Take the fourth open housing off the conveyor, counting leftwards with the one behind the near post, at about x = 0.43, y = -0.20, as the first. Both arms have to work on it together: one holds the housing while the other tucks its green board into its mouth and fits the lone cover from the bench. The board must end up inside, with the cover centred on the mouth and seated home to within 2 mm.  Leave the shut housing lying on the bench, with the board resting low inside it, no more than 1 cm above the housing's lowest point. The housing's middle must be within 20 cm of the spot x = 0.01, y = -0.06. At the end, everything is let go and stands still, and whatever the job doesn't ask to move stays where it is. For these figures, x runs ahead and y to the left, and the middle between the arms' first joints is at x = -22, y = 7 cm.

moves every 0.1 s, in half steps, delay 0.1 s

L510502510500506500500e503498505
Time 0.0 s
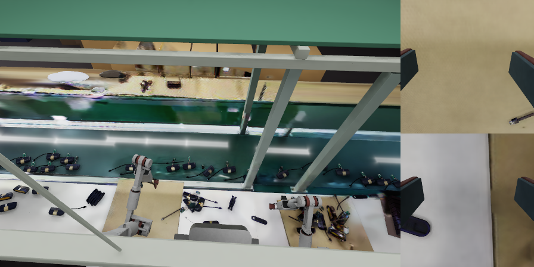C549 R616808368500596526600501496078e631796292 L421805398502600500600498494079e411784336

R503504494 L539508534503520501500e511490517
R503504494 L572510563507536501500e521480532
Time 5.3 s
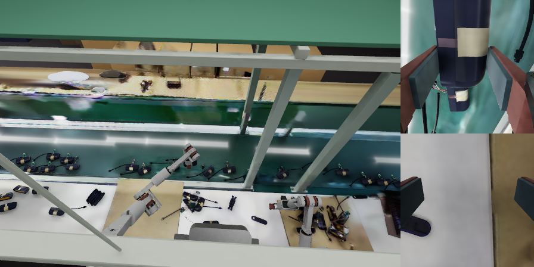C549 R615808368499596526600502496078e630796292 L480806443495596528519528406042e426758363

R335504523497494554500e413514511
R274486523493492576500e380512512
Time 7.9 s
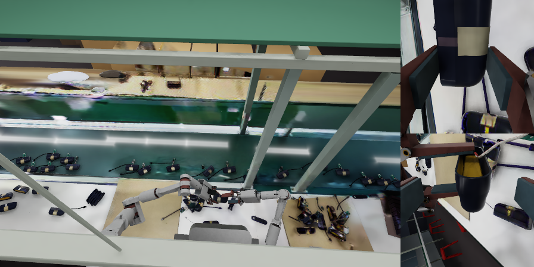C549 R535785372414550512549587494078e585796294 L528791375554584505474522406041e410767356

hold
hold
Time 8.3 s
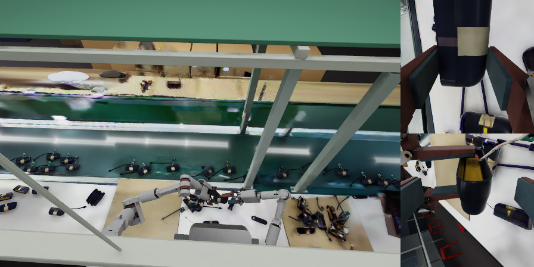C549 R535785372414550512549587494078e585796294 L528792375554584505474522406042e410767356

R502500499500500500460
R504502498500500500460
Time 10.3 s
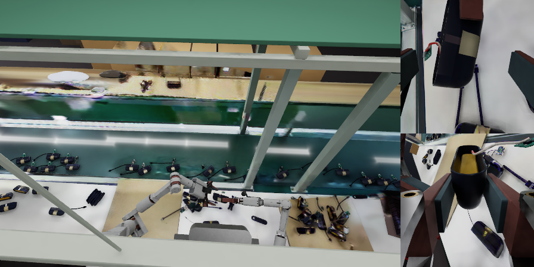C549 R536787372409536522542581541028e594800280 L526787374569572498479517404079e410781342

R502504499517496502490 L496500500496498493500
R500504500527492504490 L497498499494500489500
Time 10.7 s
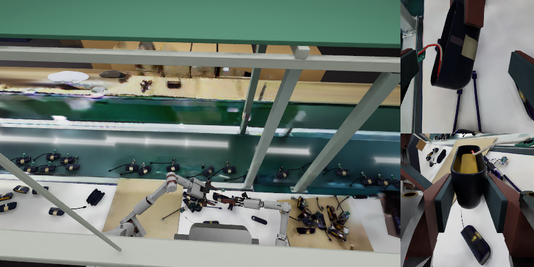C549 R536788372408531523539573556028e595801276 L526786374574567496480515403079e407783338

R500502500528492505490 L497498499493498488500
R502504499518494504490 L496500500495500491500e482504487
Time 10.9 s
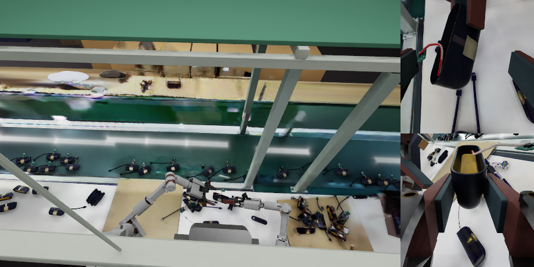C549 R537788372407527524536568564028e596801274 L526785374576564495482514403079e406784337

R502504499517496502490 L496500500495500491500e481504490
R502502499529492503490 L496500500494498489500
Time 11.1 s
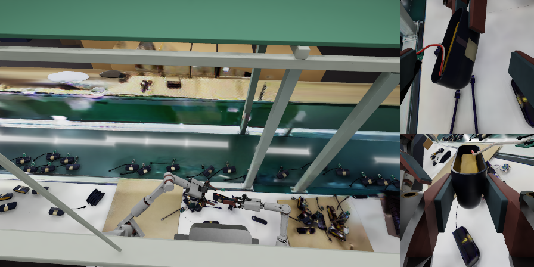C549 R537789372406525524534564569028e596801273 L526785374579561493482513402079e404785335

R502504499532492505490 L496502497493498488500
R503504501532492505490 L496500497492500486500
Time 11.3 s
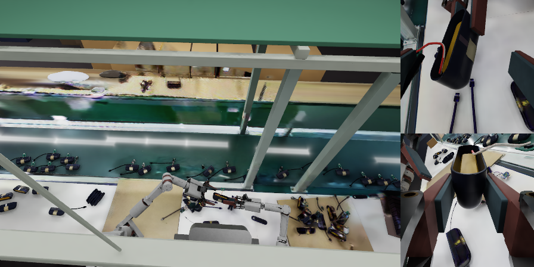C549 R537789372405520524531555578028e597801272 L525785374582557493483511402079e403786333

R502504499531492504490 L496500500491500487500
R500504500531492504490 L498500501492498486500
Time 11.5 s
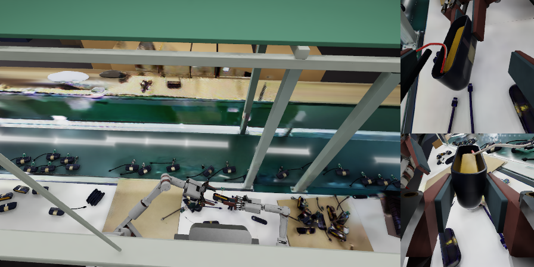C549 R537790372404516523527545585028e597801271 L525784374585552491484509402079e402787330

R500502500530490505490 L498500501492498486482
R500502500532490505490 L496502497492498489482e487508480
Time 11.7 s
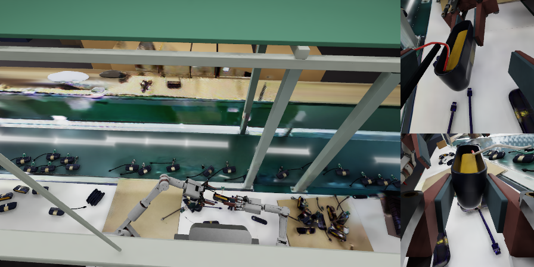C549 R537790372403511522524534591028e598801272 L525784374588547490485508401076e401789328

R500500500532492505490 L497502499493498488487e487508480
R502502499530492505490 L497504499492500486500
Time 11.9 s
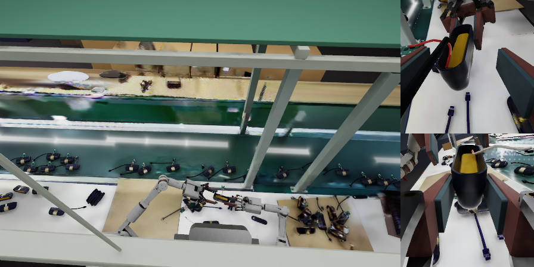C549 R538790372402506519520519596028e599801273 L525784374590541489486505401059e400790325

R502500499532492505490 L497502499491500487500
R500500500532492505490 L498502501492498486500
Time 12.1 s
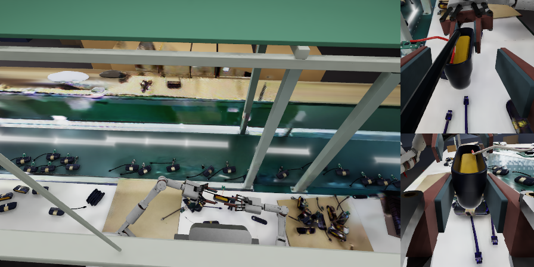C549 R538790371401503517517510598028e599801274 L525784374592537488486503401059e399790323

R498500501517496502490 L498502501496498493500
L499504498
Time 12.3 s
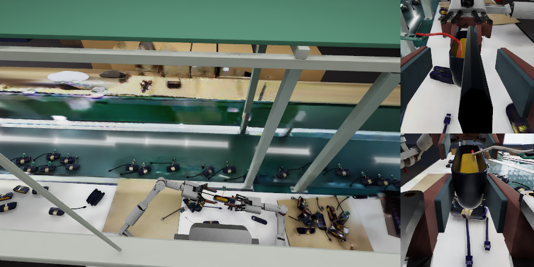C549 R538791371401500514514500599028e599801276 L525784374594533488487501401059e399791321

hold
hold
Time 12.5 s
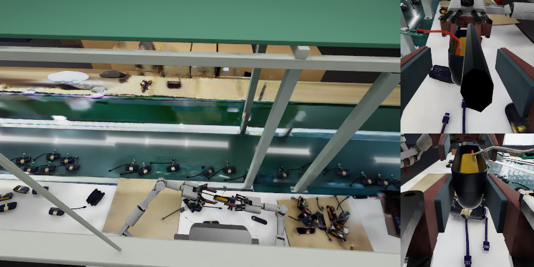C549 R538791372401499514514499599028e599801276 L525784374594533488487501401059e399792320

hold
L512508498e512502501
L543524495501502502500e530506502
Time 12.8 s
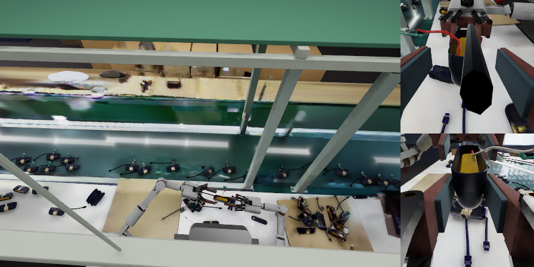C549 R538791372401499514514499599028e599801276 L525784374594533488487501401059e400792320

L551526493e535506502
L526510493e518504499
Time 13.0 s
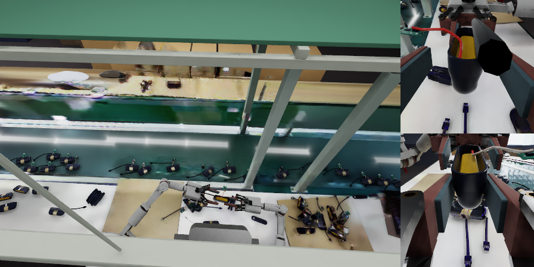C549 R538791372401499514514499599028e599801276 L530788373593534488487501401059e403792320

L504502498
hold
